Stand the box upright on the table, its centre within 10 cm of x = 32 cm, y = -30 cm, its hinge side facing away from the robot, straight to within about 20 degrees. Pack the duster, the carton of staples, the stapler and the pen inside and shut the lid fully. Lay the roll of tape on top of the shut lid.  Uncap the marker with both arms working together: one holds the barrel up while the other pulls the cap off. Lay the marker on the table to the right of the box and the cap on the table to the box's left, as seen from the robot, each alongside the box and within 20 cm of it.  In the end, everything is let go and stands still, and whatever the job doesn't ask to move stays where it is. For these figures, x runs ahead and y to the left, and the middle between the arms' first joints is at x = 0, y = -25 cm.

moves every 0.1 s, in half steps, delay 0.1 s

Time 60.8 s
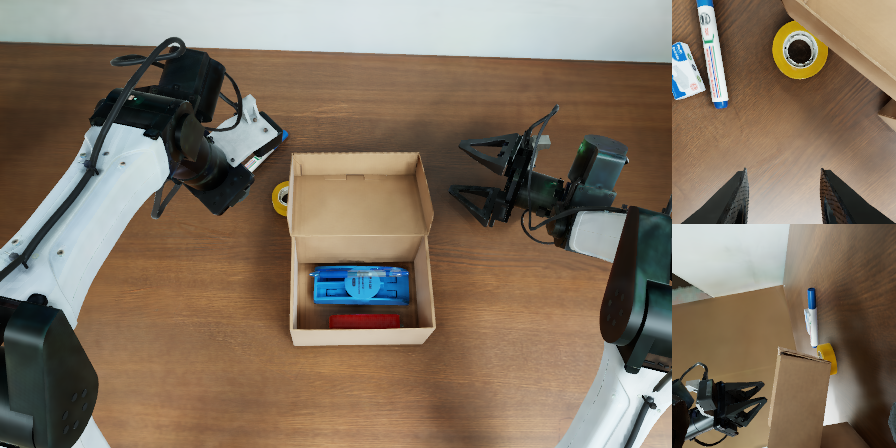C566 R544680355411512543504598479098 L463669342518596523571503430034

L468492592504464494500
L468498592504464494506
L471498586504466494506
L475500580504470494500
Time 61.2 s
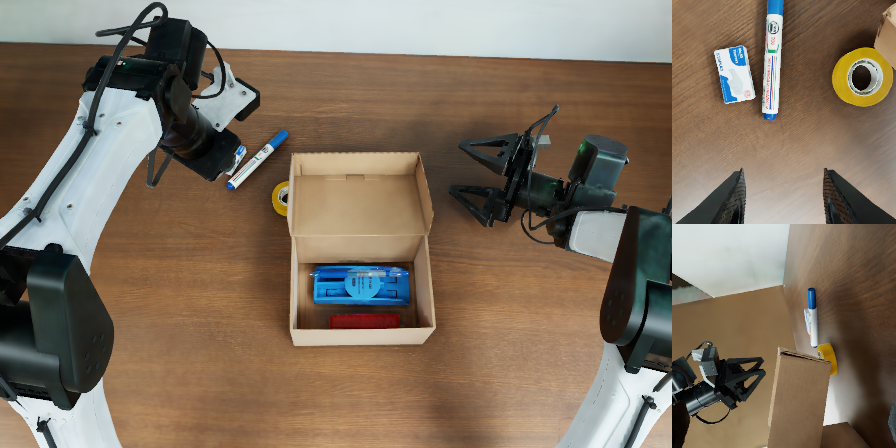C566 R544680355411512543504598479098 L457670354515596524582502443038

L480498569506474494500
L489494551506482496500
L496500534506486496500
L500506528506490496500
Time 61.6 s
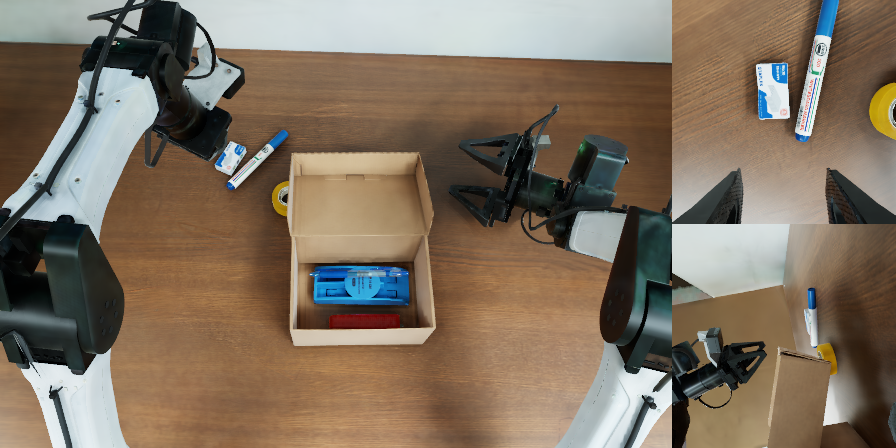C566 R544680355411512543504598479098 L453672361513596525588501452039

L500512528506492496500
L498518524504494496500
L497522520502494498500
L499524516500494498500
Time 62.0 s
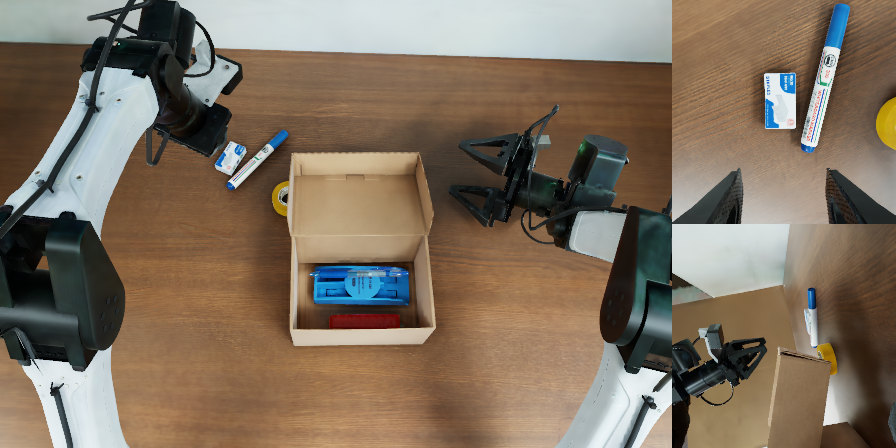C566 R544680355411512543504598479098 L453673364513595528589501455039

L499528514500494498500
L499530514500494496500
L501524512
L501516510
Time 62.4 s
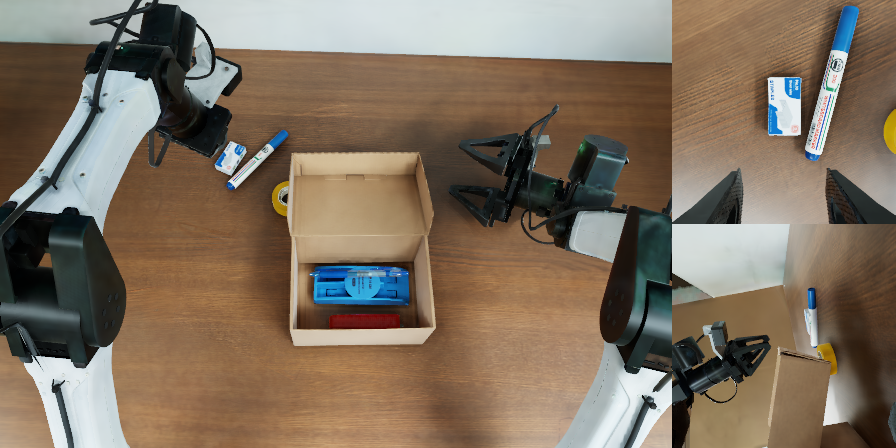C566 R544680355411512543504598479098 L452676365512595528590501457039

L503512510
L503510510
L503510510
L503510510
L502510506
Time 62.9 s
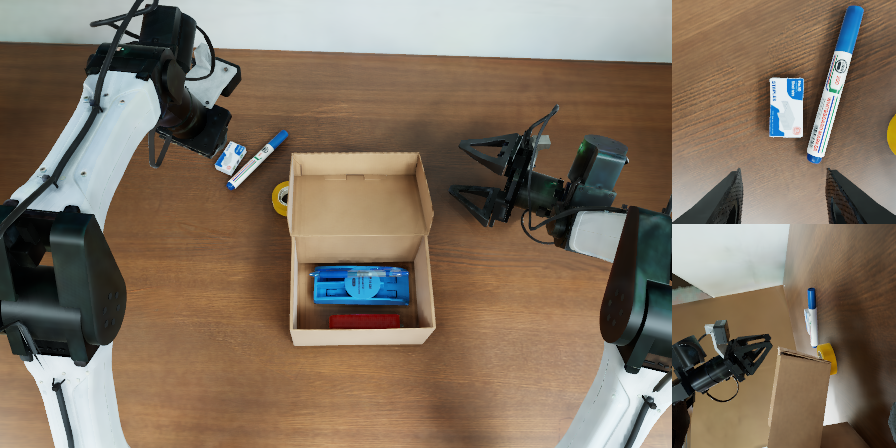C566 R544680355411512543504598479098 L452677365512595528591501458039

L500504506
hold
L502498504
L502496504
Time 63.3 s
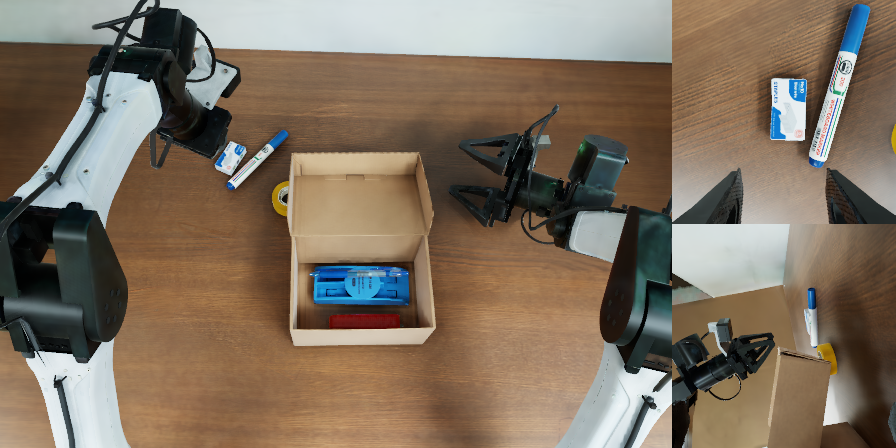C566 R544680355411512543504598479098 L452678366512595527591500459039

L502494504
L502494504
L502496504
L502494504
L502494504
L502494504
L502496502
L502496502
L502496502
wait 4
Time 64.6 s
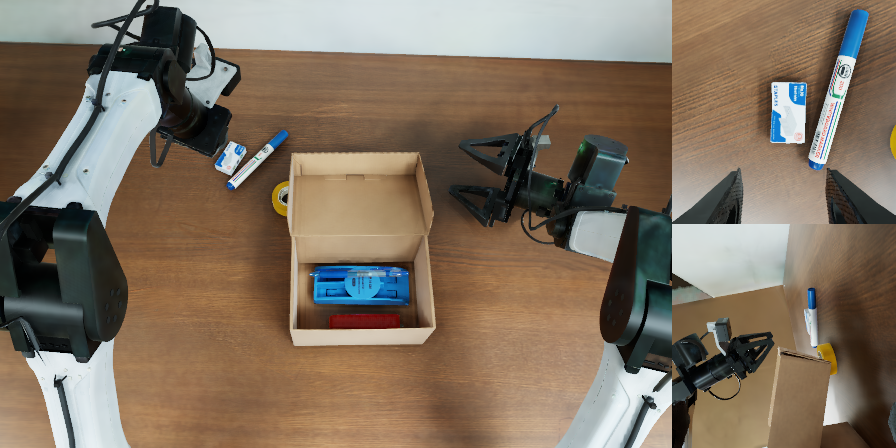C566 R544680355411512543504598479098 L452678366513595528591500459039

L517520513500504500500
L534540528502506500500
L538548532502508500500
L538562524498508502500
L535560522500506500500
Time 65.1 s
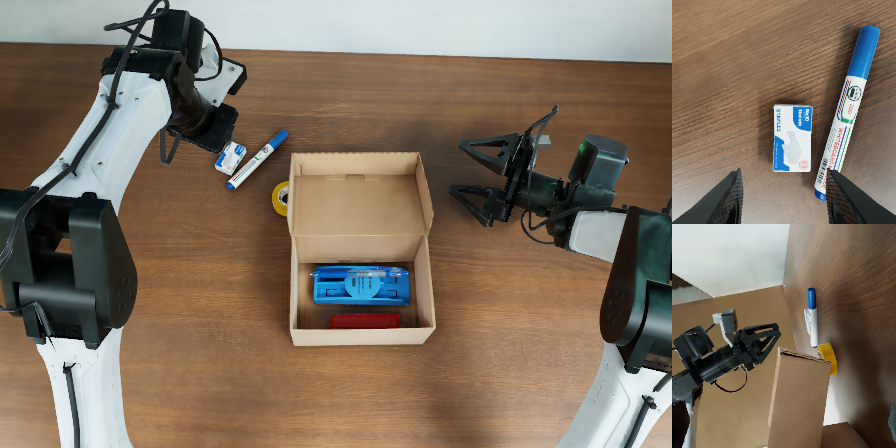C566 R544680355411512543504598479098 L454684371513595529591500458039

L531554522
L525548516498504502500
L521530509
L514524503
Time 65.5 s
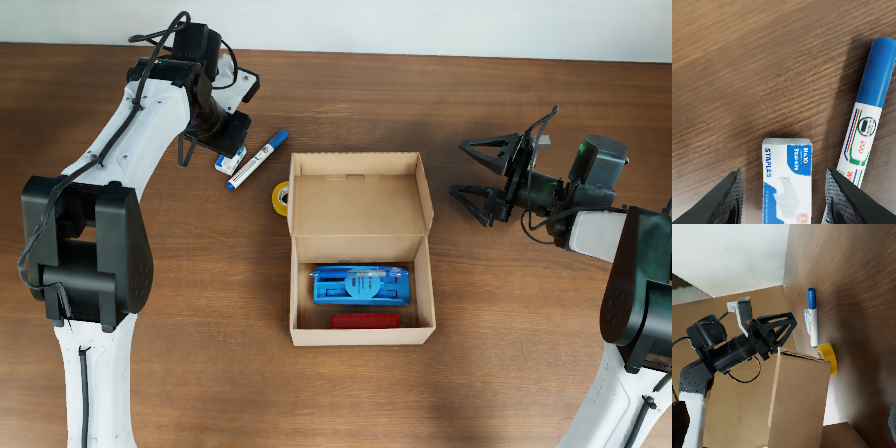C566 R544680355411512543504598479098 L457693374514595528590500456039

L506520502
L504524498498500502500
L499534488
L497538488494500502500
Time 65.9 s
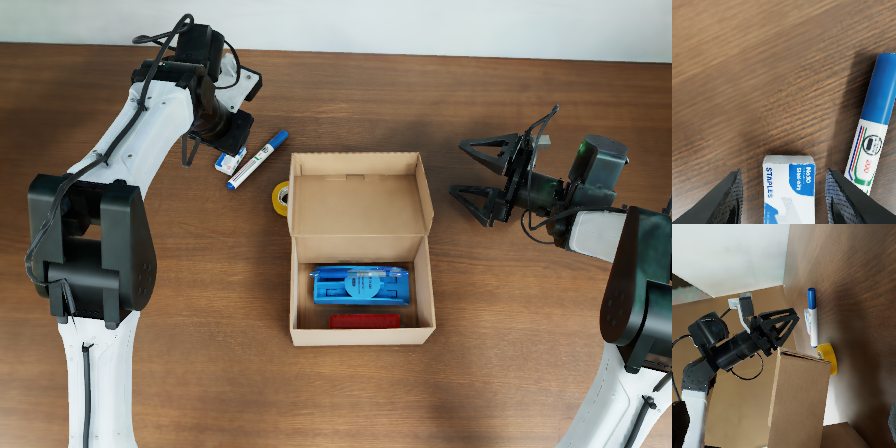C566 R544680355411512543504598479098 L458694376514594531590501456039

L497538486494500502500
L497542480492500502500
L495546478490500503500
L497542478490500503500
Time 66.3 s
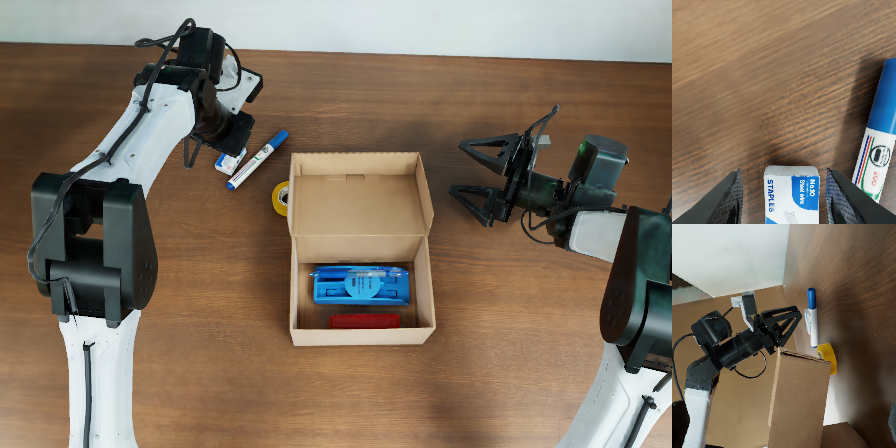C566 R544680355411512543504598479098 L458696377514594532590501456039

L497534480490500503500
L497528480492500502500
L497526482492500502500
L497524480492500502500
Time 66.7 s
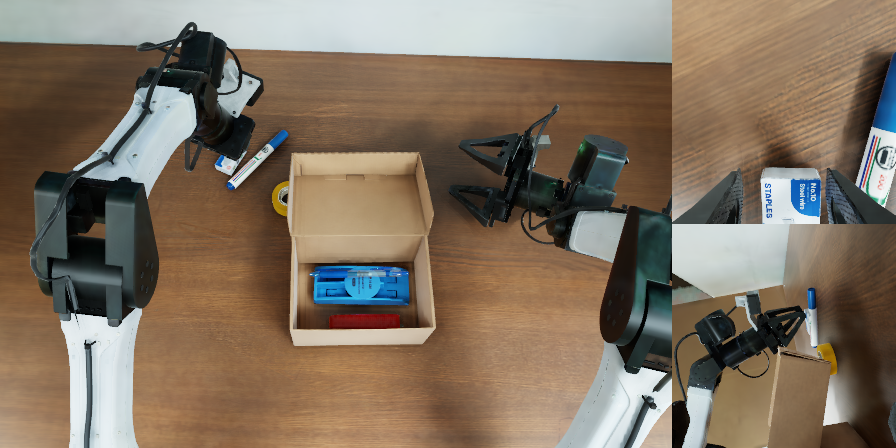C566 R544680355411512543504598479098 L458697377514594531590501456039

L497524482492500502500
L497522484494500502500
L497514490
L500506494
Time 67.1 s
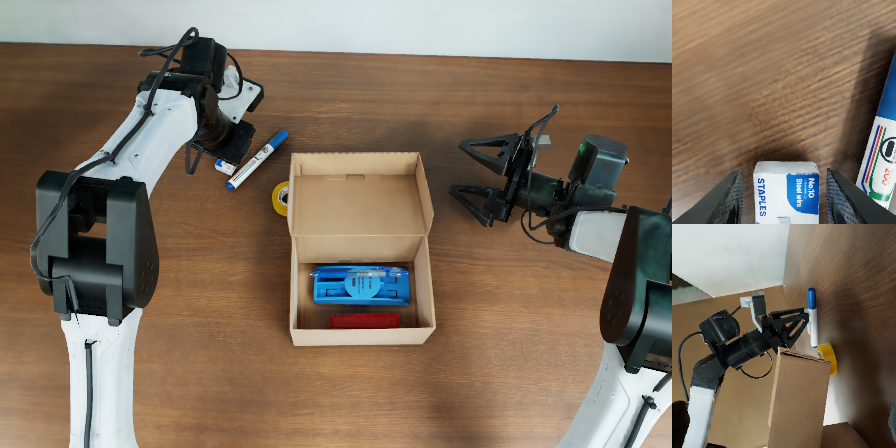C566 R544680355411512543504598479098 L457700375514595528590500456039

hold
hold
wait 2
L500498502500500500460
L500498502500500500460
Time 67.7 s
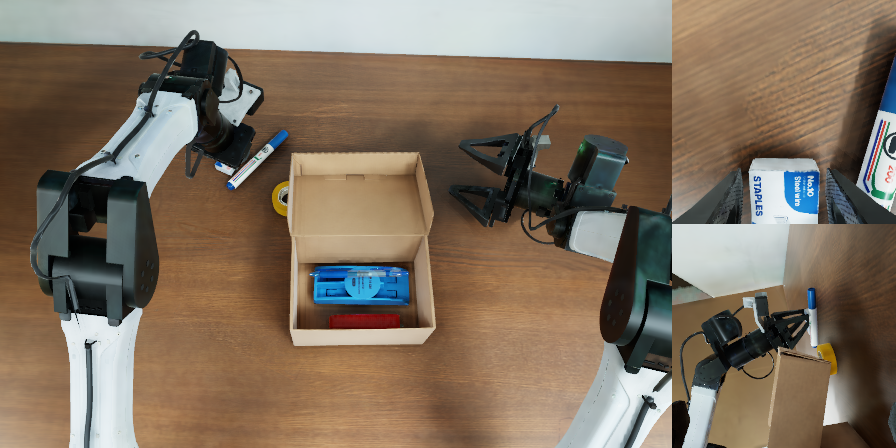C566 R544680355411512543504598479098 L457701374514595527590500456035

L500496502500500500470
L500496502500500500470
L500498502500500500470
L500448504504500500490
L500400506508500500490
L511362487512508497490
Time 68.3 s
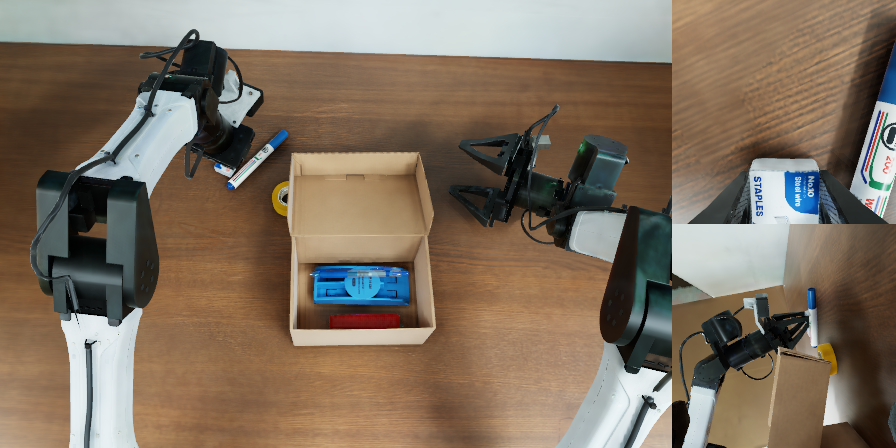C566 R544680355411512543504598479098 L457701373513596526590499456030

L522328475518516497490
L519348483520514497490
L529364456520526495490
L539394417510536497490
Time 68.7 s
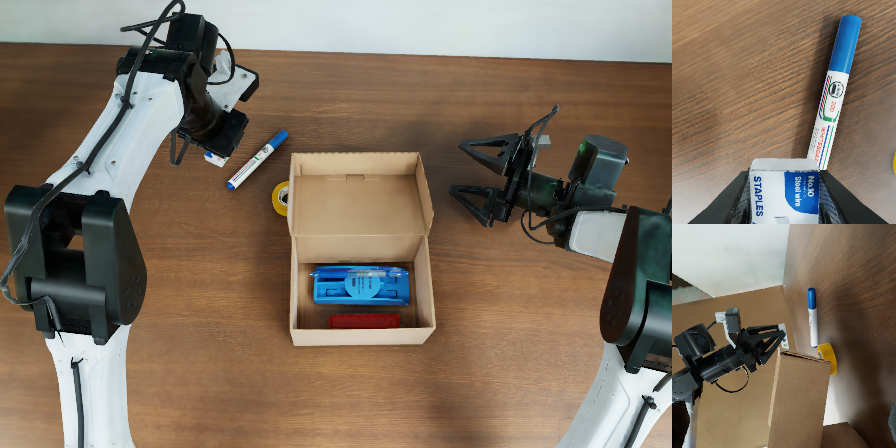C566 R544680355411512543504598479098 L457685369513596525589500454030

L545398385506546498490
L551386383508552496490
L546396397512548493490
L540418409510542493490
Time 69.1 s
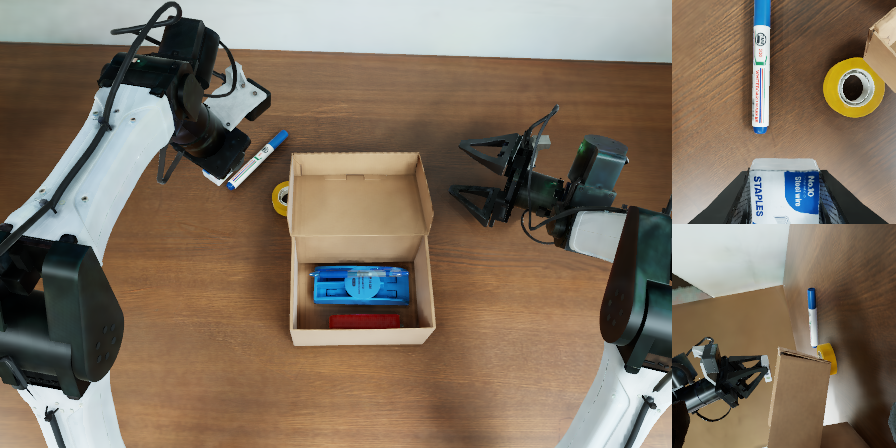C566 R544680355411512543504598479098 L462670352518596523578501437030

L535440412506538494490
L530456430504530496490
L530464428508530494490
L531470420510532493490
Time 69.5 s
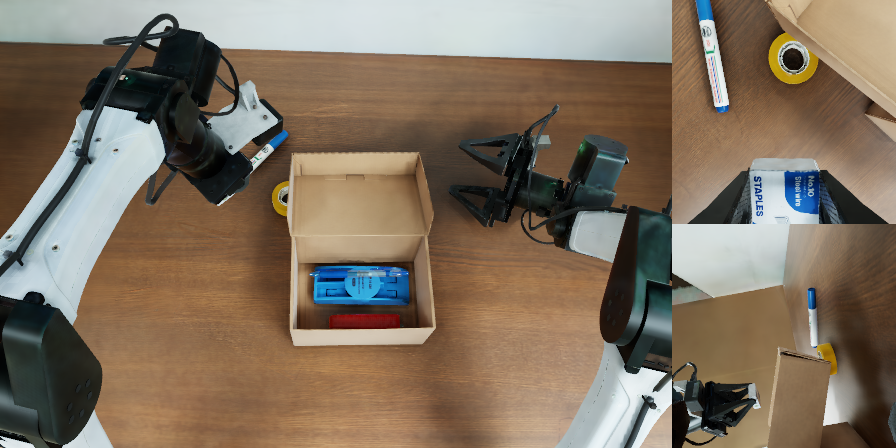C566 R544680355411512543504598479098 L465663341521596520568501426030

L534474408510536493490
L530472438510528493490
L532476438508528494490
L536484430506530494490
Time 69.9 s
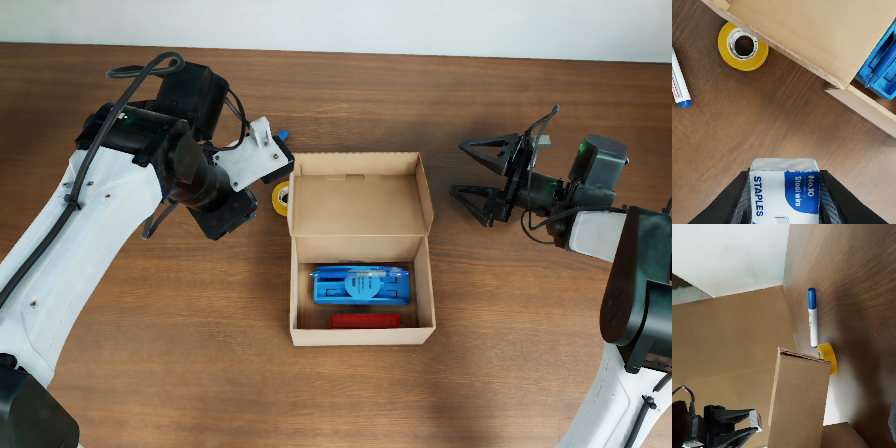C566 R544680355411512543504598479098 L469662328524595518556502417030

L541486411506534494490
L534478434507528492490
L547478447507528492490
L563486450506532494490
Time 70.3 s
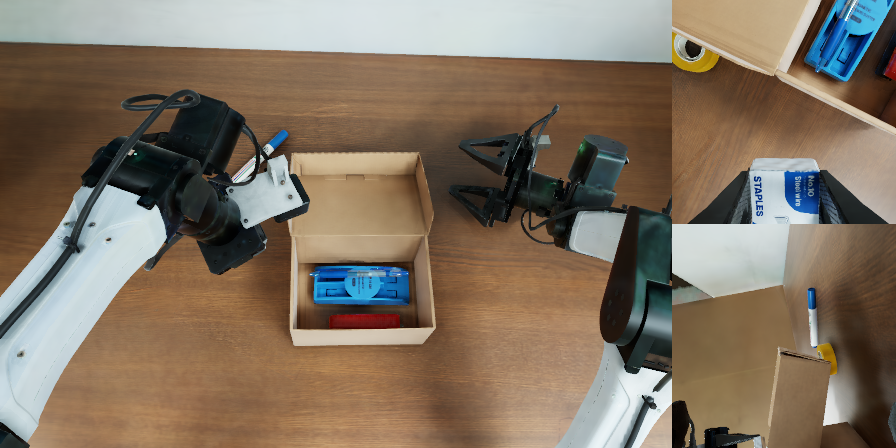C566 R544680355411512543504598479098 L473662318527595515544502410030

L576490441504536494490
L583488457506534494490
L587486477506532494490
L594486490504530494490
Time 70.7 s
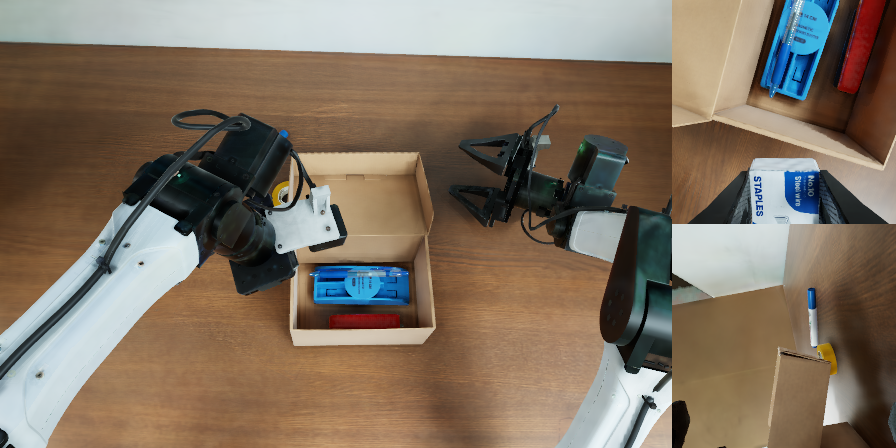C566 R544680355411512543504598479098 L483662311528595511530502405030

L576486501504524494490
L578486499504524494490
L584484499503526492490
L598484498504528494490
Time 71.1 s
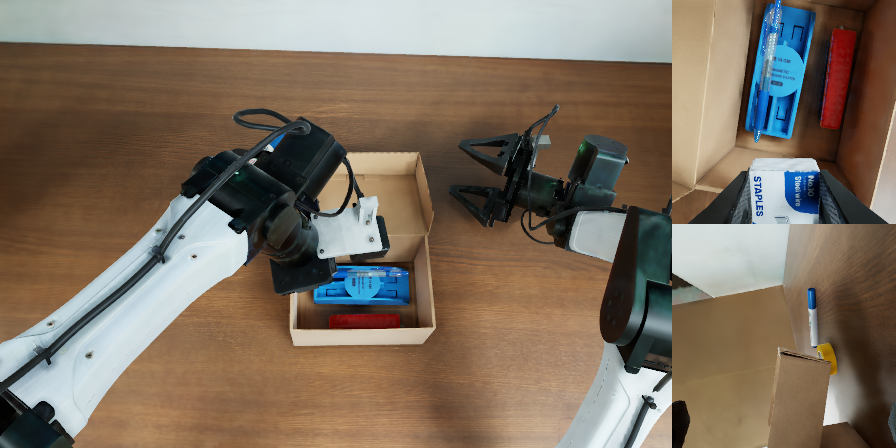C566 R544680355411512543504598479098 L496663310530595507516502401030

L576486495502524494490
L566508494500520494490
L560528496500518494490
L566546496498520494490
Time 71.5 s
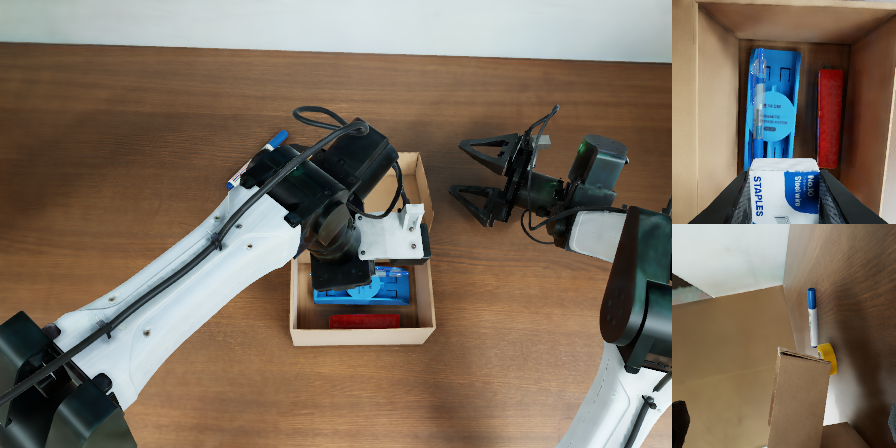C566 R544680355411512543504598479098 L507665310530595504506502400030

L554534495498518494490
L536540496500512494490
L524544502503508492490
L514560495500506494490
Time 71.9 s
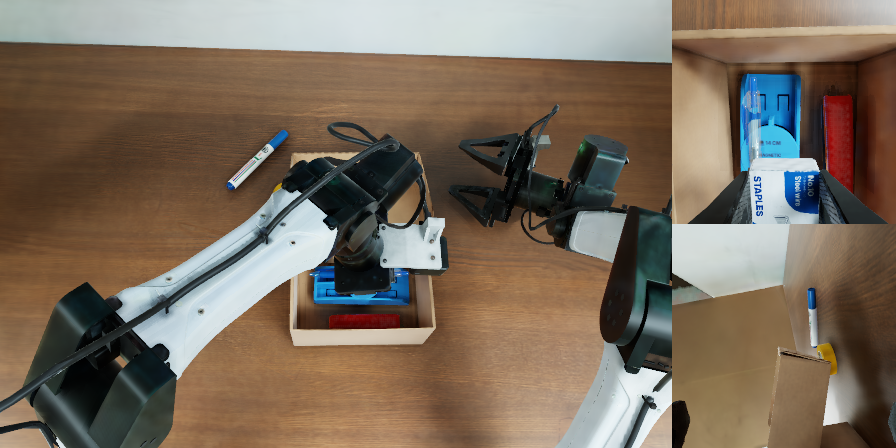C566 R544680355411512543504598479098 L514674312531595503500503400030

L501570484494506500490
L497562486492504500490
L495546488494504500490
L496536492
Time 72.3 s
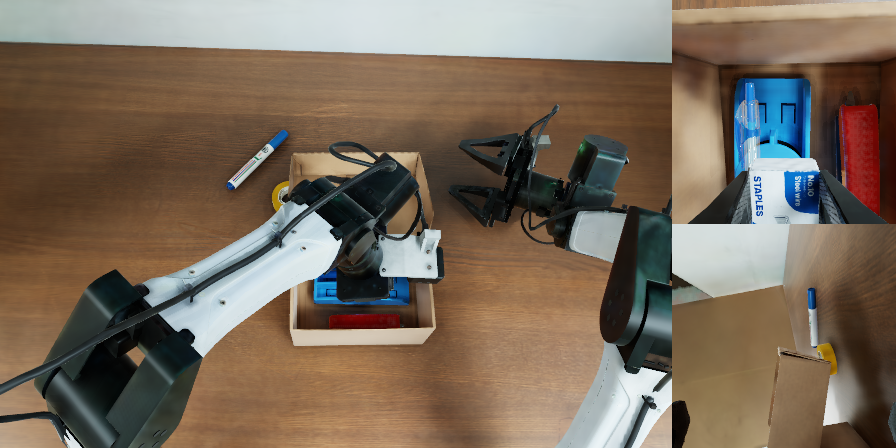C566 R544680355411512543504598479098 L514683312531595503500503400030

L496530492
L498528492496502498490
L496524492
L496522494
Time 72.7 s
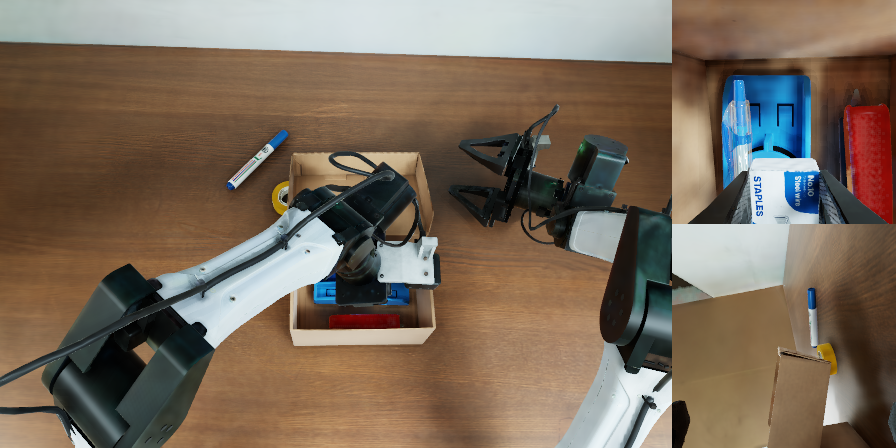C566 R544680355411512543504598479098 L514689311531595502499503400030

L494522494
L494522496496500500490
L494518494
L494512496
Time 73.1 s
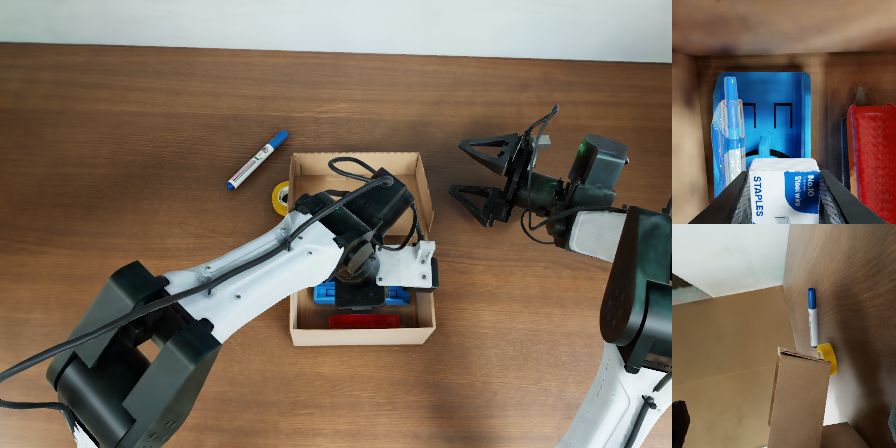C566 R544680355411512543504598479098 L514691311530595502499502400030

L496508498
L496506498
L496506498
L496506498
L496504498
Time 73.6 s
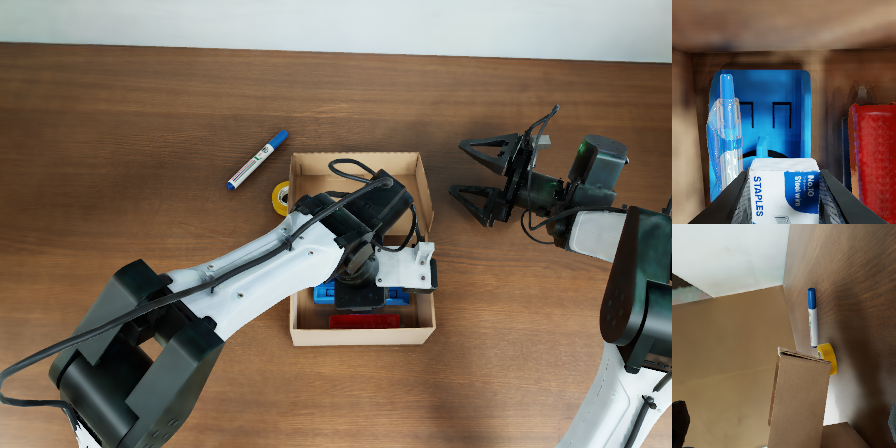C566 R544680355411512543504598479098 L514692311530595501499502400030

hold
hold
L502500496
hold
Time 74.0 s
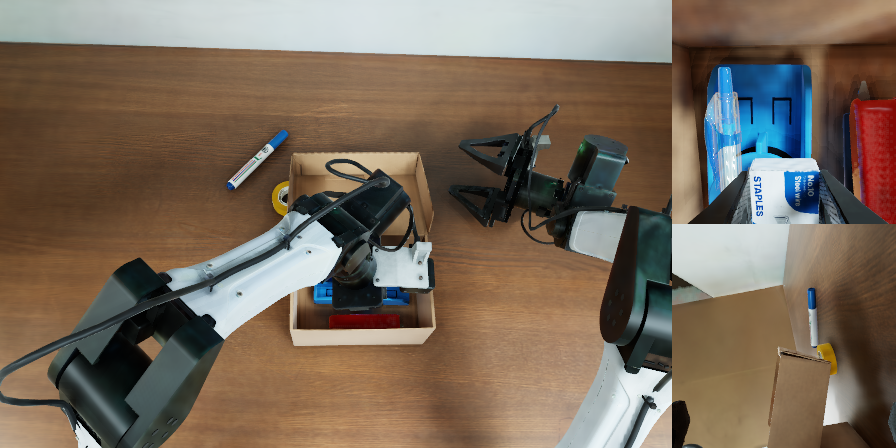C566 R544680355411512543504598479098 L513693311530595501499501400030

hold
hold
hold
L500498500500500500514
L502498500500500500511
